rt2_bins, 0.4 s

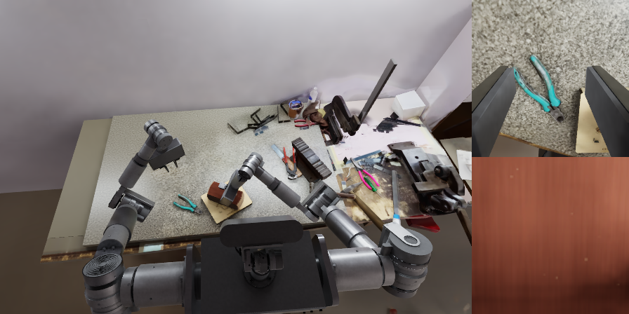R 426 84 78, 15 30 -94, 90 -44 0, 80. L 522 322 210, 0 -1 -100, 46 -89 1, 37. Camera -95 45 1246, 53 -2 -85, -7 -100 -2

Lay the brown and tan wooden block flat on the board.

0 123 122 163 128 128 128 0 128 128 128 128 128 128 142
